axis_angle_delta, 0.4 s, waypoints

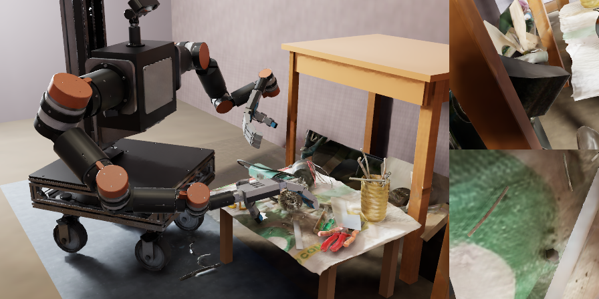R 599 -182 34, 28 2 -96, -96 -7 -28, 135, tips -101 -37 149, -160 -196 130, -129 -211 129, -102 -232 126. L 399 485 125, 94 3 -33, 2 -100 -2, 145, tips -104 35 147, -157 205 127, -127 222 126, -95 235 127. Camera 991 -1738 854, -32 88 -34, 94 34 0

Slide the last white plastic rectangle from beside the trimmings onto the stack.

right position: 0.0 0.4 0.1; rotation: -0.98 -0.19 -0.11 0.1; thumb: 0.0 0.0 0.0; middle: 0.0 0.0 0.0; ring: 0.0 0.0 0.0
left gripper: 14.4; thumb: 0.0 0.0 0.0; middle: 0.0 0.0 0.0; ring: 0.0 0.0 0.0
